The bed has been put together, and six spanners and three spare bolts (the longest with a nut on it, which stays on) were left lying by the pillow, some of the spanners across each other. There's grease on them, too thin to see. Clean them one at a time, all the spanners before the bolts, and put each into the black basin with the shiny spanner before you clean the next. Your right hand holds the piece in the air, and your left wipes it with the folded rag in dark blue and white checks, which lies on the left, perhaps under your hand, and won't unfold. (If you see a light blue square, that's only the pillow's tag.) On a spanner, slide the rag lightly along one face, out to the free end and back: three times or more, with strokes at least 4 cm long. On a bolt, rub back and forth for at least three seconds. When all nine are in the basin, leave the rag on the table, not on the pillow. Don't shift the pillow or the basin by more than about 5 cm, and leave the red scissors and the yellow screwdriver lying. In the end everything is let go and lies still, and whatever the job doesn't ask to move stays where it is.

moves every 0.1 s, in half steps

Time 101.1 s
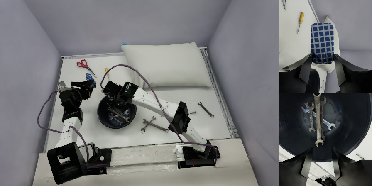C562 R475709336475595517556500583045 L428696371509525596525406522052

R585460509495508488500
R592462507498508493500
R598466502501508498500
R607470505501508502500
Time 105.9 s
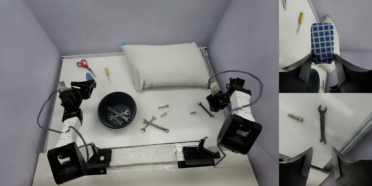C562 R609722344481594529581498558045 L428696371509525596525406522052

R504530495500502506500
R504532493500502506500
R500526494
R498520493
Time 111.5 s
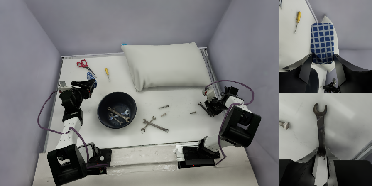C562 R609740343478593528581501558016 L431693370512522597527405518052

R496410501 L590514456496528499490
R499390510505502497490 L588536451490528497490
R491380510508502494490 L588550451484528497490
R476382503507502496490 L590552450484530499490
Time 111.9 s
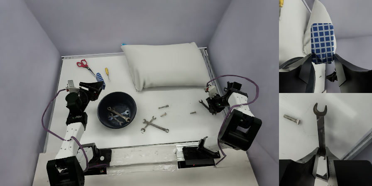C562 R607729344477593528580502559016 L445690365527518595529405510052

R464386493505504497490 L590548450484530499490
R475414492502506499490 L562546462485520500490
R467420492503508497490 L560546462485520500490
R457424491503508497490 L564548461483520501490
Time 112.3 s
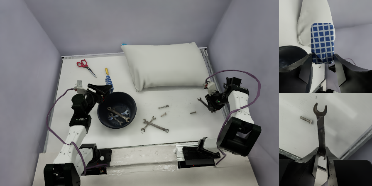C562 R601719342476594525580504560016 L456690360539518590530405506052

R444414491506508495490 L578548455483524501490
R461422499510508495490 L557546463485518502490
R459426498510512495490 L552548468485516502490
R451434496507512496490 L553550468484516504490
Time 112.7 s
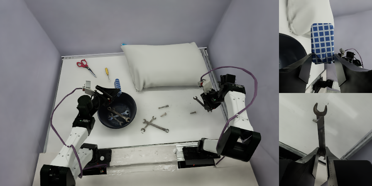C562 R594712341477594525579503561016 L466690355550518585531405503052

R437432495507512496490 L573548459484520504490
R452438500511510497490 L554546466484516504490
R456434499513514498490 L550546471486512504490
R454434499511516497490 L550546473486512504490
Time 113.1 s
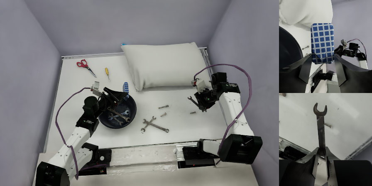C562 R584708340477594523579504561016 L477690350560519578531405499052

R437428500511512497490 L571546465486518504490
R451436502513510498490 L552544474488514505490
R454436501513514498490 L551536478490512505490
R452434498513518498490 L553528478493514504490
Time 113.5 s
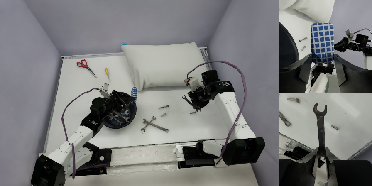C562 R573702338478595522579504561016 L488693344569522569532405499052

R437426500515514498490 L571524471495520503490
R453436503515514500490 L554516479495514503490
R457440504514516502490 L555506483500514500490
R453442503510518501490 L561494485502514499490
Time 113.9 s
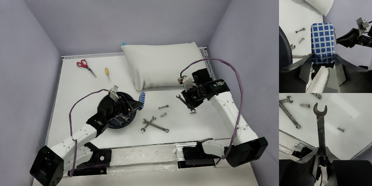C562 R563696337479595524580503561016 L498696338576525560533406497052

R435434501513514500490 L577494479502520499490
R448442505512512502490 L559498484500514500490
R453444505512516502490 L557494486500514500490
R455442505510518501490 L562490483501514498490
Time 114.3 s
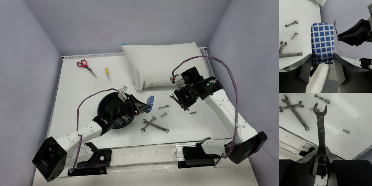C562 R554691335479595523579503561016 L507696334582525552533406494051

R438434504512516502490 L580490478501520498490
R450444506513512504490 L562496483500516500490
R463448505513516504490 L556494488500514500490
R471450506512516502490 L552490488500514500490
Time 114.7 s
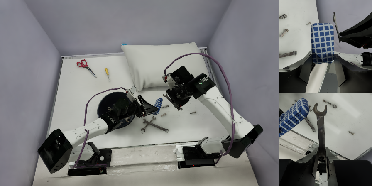C562 R544686334481595523580502560016 L518695331587525543532406490051

R466448509514514502490 L557488484500516500490
R464450508513510504490 L556492481500516500490
R479458508513512504490 L540498485500514500490
R491462510511512505490 L534498490500512500490
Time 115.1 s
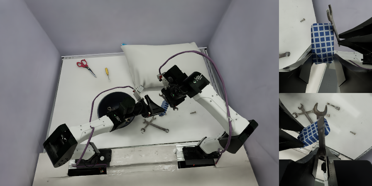C562 R538683333482595523580501559016 L526693329590524537531406488051

R500466513513510506490 L528498492500510500490
R504468514513510506490 L528498492499510502490
R504470514515508505490 L526498491499510502490
R504468516515508505490 L524502490499508502490
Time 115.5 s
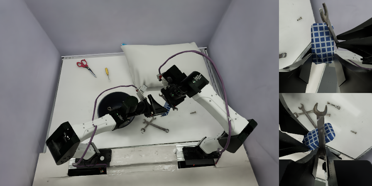C562 R538683333482596523581501558016 L529691328591524534530405487051

R504470516515506507490 L524500490499510502490
R502472513513506506490 L522502490499510502490
R503480509509504505490 L516506494499508504490
R503484505507504504490 L510512495499504504490
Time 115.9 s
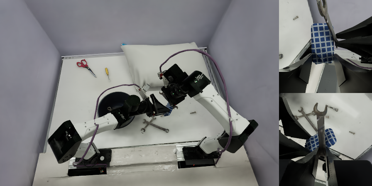C562 R538681334482595527582499557016 L532690328592523532528405485051

R503488503505502504490 L506514493499504504490
R501492502 L504516495498504506490
R501496504 L503516497
R499500504 L503516497
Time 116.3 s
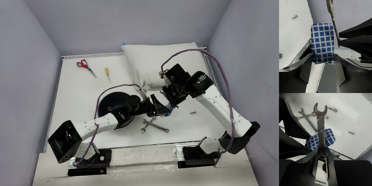C562 R538679334481594529583499556016 L532690327592523531528405485051

R499502504 L502516499
R498502501 L502512499
R498502501 L501508498
R498502501
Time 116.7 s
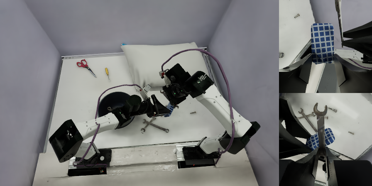C562 R538679334481594529583499556016 L532691327592525530530406486051

R498502501
hold
hold
hold
L500482500
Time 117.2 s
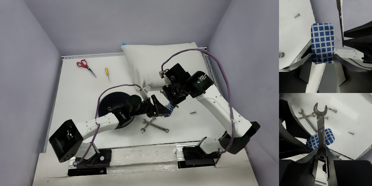C562 R538679335481594530583499556016 L532692327592525530531406486051

L500464500
L500450500
L499440498
L487456509501496498490
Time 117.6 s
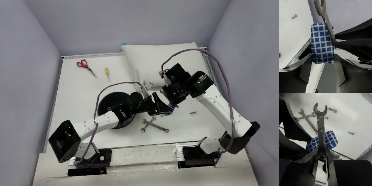C562 R538679335481594530583499556016 L533687328592527529532406486051

L480472519501492498490
L467474546502484494490
L454476570504478495490
L456476570504476495490
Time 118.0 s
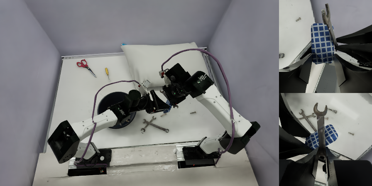C562 R538679335481593530583500556016 L531687331590528532533406488051

L451476573504476493490
L450478570504476493490
L454478563504478493490
L456478556504480495490
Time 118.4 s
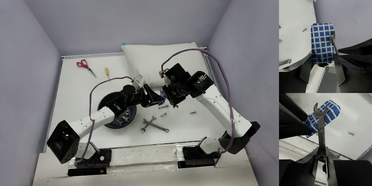C562 R538679335480593530583500556016 L524687342586528543535406492051

L464480542504484495490
L483478516504492493490
L500476494504500493490
L522476463504508493490
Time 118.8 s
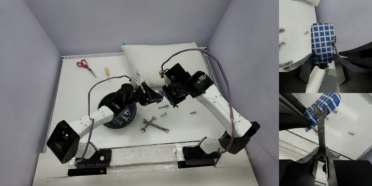C562 R538679335480593530583500556016 L522687345585528545535406493051

L535474440504516493490
L542472429504518493490
L539472426504518493490
L537470427504518493490
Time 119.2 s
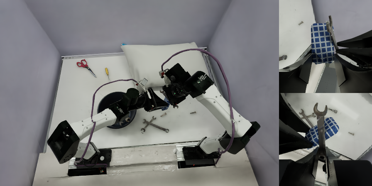C562 R538679335480593530583500556016 L530687333590528534534407489051

L533470431504518493490
L526470441504514493490
L519468449505512491490
L502470486502502492490
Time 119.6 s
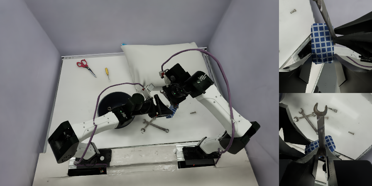C562 R538679334481594529583500556016 L535687323592529525533407486051

L488470517502492492490
L469474555502482492490
L457474581504474493490
L449474591504472493490
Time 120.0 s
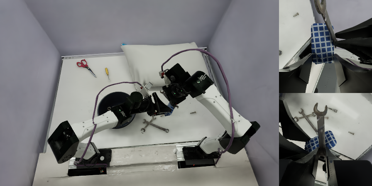C562 R538679334481594529583500556016 L532687329591529530534407488051

L447476586504472493490
L445476584505472491490
L447476580505474491490
L450478570504476493490
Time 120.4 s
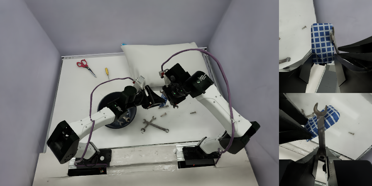C562 R538679335481594529583500556016 L525687341586529541535407492051

L455478560504478493490
L480476525505490491490
L501476496505498491490
L524474463505508491490
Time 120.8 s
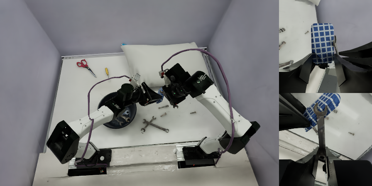C562 R538679335481594529583500556016 L522687344585529544536407494051

L536472442505516491490
L544472432505518491490
L540470429505518491490
L539468426505520491490
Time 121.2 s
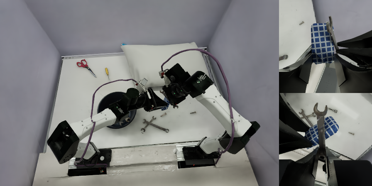C562 R538679335481594529583500556016 L528687335589529536535407490051

L536468429505518491490
L529468440505514491490
L521466450503512490490
L503468489503502490490
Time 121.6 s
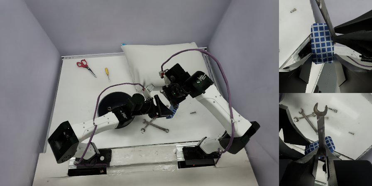C562 R538679334481594529583500556016 L535687323592529525533407486051

L487468521503492490490
L471472556503482490490
L457474581503474490490
L452474590505472491490
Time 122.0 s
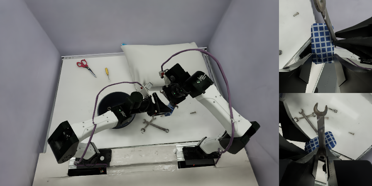C562 R538679335481594529583500556016 L532687329591529530534407488051

L448474589505472491490
L445476586505472491490
L446476582505472491490
L449476572505474491490
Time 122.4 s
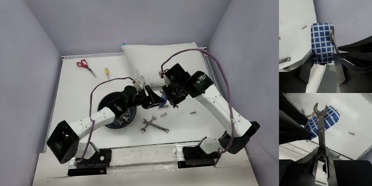C562 R538679335481594529583500556016 L525687340587529541536407492051

L454476561505478491490
L479476529505488491490
L498476499505496491490
L523472465505508491490
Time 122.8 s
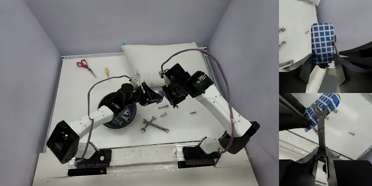C562 R538679335481594529583500556016 L522688345585530544536407493051

L538472443505514491490
L544470432505518491490
L543468427505518491490
R497498503 L538468430505518489490
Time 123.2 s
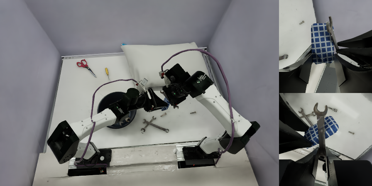C562 R538680334481594529583500556016 L529687333589530534535407489051

R497498503 L535468433503516489490
R497498503 L528466442503514490490
R497498503 L521466450503512490490
R496498505 L505468485503502490490
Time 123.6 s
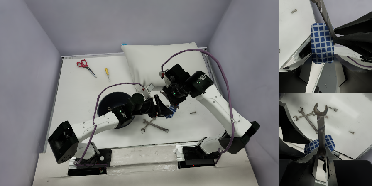C562 R538680334482594528583499556016 L534687324592529526534407486051

R496498505 L490468518503492490490
R496498505 L471470554503482490490
R496498505 L457472579503476490490
R496498505 L452472590503472490490
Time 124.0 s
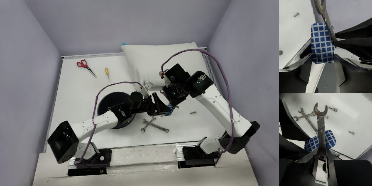C562 R538680334481594529583500556016 L532687329591529530534407487051

R497498503 L449474587503472490490
L447474584503472490490
L447476578503474490490
L450476570505476491490
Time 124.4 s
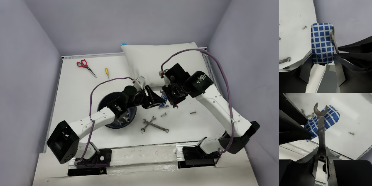C562 R538679335481594529583500556016 L525687341586529541536407492051

L455478560505478491490
L480476525505490491490
L501476496505498491490
L524474463505508491490
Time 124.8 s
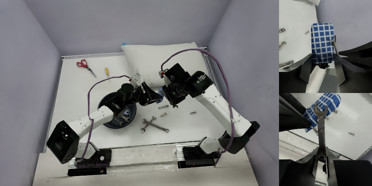C562 R538679335480593530583500556016 L522687344585529544536407493051

L537472440505516491490
L544472432503518490490
L540470429503518490490
L538470428503518490490
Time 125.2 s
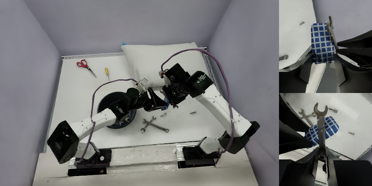C562 R538679335481594529583500556016 L529687333589529534535407489051

L536468429503518490490
L529468438503516490490
L522466448503512489490
L509482476503504489490
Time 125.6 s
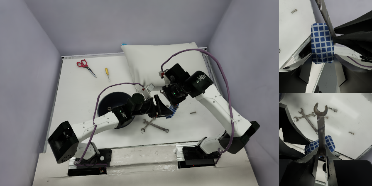C562 R538680334481594529583500556016 L535687323592529525534407485051

L502496494503500489490
L493508510501496490490
L493512510501496490490
L492518512500494494490
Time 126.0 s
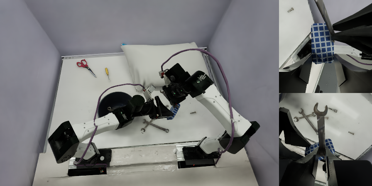C562 R538679334481594529583500556016 L535687322593526525531406483051

L492524514497494495490
L489528515497494497490
L488534517497492497490
L487536517496492499490
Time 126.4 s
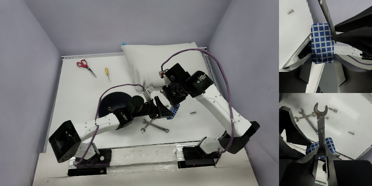C562 R538679334481594529583500556016 L535689323594525525530406482051

L487538517496492499490
L487532517496492499490
L487526515496494499490
L488520513496494499490
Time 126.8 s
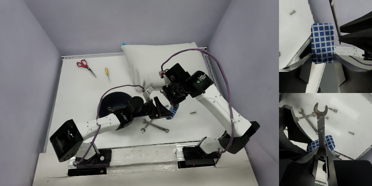C562 R538679334481594529583500556016 L535690324593524526529406482051

L488518511496494501490
L489520509494494500490
L489522509494494500490
L489520507496496501490
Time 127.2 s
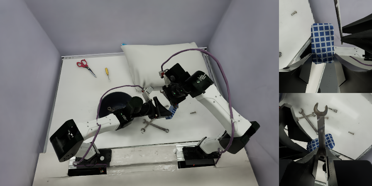C562 R538679334481594529583500556016 L534692324593524527530406483051

L494512507
L497502503
hold
hold
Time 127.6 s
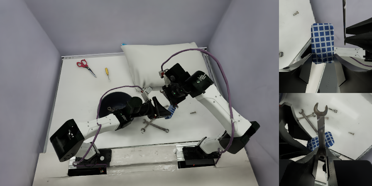C562 R538679335481594529583500556016 L534693325593524528530406484051

hold
hold
L474506511500490500490
L447510522500482500490
L421510533500474500490
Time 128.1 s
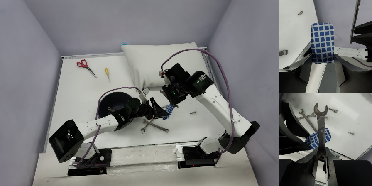C562 R538679335481594529583500556016 L529697326591527531532406487051

L413492539503470497490
L414482541506470495490
L441486528503478497490
R487506500500498500490 L441496528502478499490
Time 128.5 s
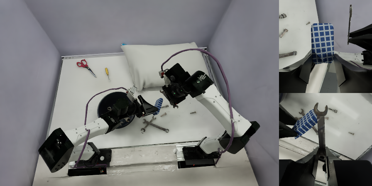C562 R538679335481594529583500556016 L517695331587524543531406490051

R474510503500496500490 L434502530499476502490
R461516503499492498490 L418504536499472502490
R466516502499494498490 L435496528500476500490
R452520506499492498490 L436498527499478502490
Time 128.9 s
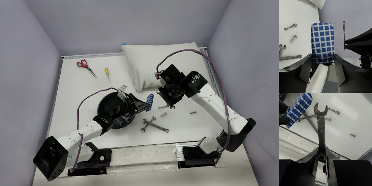C562 R534682335481594527581500559016 L506695337581522554531405493051

R443518510501492498490 L431506527497476503490
R428522512501490498490 L416510535496472505490
R438514511502492501490 L434508524497480503490
R433510513503492503490 L437506523497480503490
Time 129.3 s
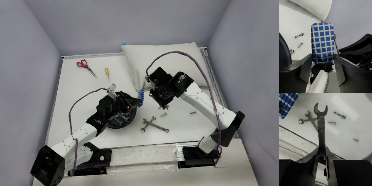C562 R525687335482595523577499564016 L495694342572522565531405497051

R431508513503492503490 L435512522494480505490
R416510514503490503490 L421512526494476505490
R432512511502492501490 L440508518495484503490
R433514509502492501490 L443510516495486503490
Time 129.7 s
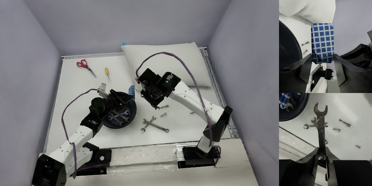C562 R514691336481596522573499569016 L484694348563522575531405501051

R433512509502490501490 L440512518495486503490
R419512513502488501490 L424514523494480505490
R434510509502490501490 L443510514497484503490
R433516507500490500490 L446506513497486503490
